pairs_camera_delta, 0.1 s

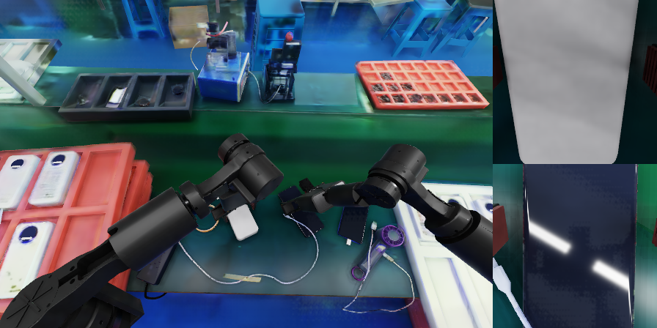R 157 116 705, -19 19 96, 88 -40 25, 86. L -23 155 678, -1 50 86, 90 -37 22, 86. Camera 681, 1 -50 -87

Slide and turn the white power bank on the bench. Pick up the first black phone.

R: position x=+0 y=+1 z=+2 rotation rx=-0.1 ry=+0.1 rz=+0.0 | L: position x=+0 y=+1 z=+1 rotation rx=-0.4 ry=+0.0 rz=+0.3
